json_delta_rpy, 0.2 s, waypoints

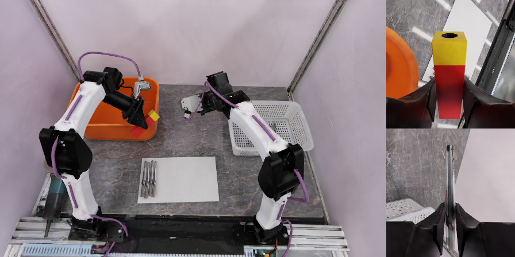R 470 -99 229, 58 40 -71, 68 24 69, 14. L 357 146 211, -4 -77 -64, -74 -41 53, 32. Camera -119 -44 913, 55 0 -84, 2 -100 1

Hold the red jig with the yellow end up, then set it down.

{"right": {"position": {"x": -17.8, "y": 78.3, "z": 44.6}, "rotation": {"roll": -7.4, "pitch": -10.2, "yaw": 22.1}, "grip": 0.00}, "left": {"position": {"x": -10.7, "y": -7.5, "z": 4.5}, "rotation": {"roll": -3.0, "pitch": 2.1, "yaw": -1.0}, "grip": 0.00}}
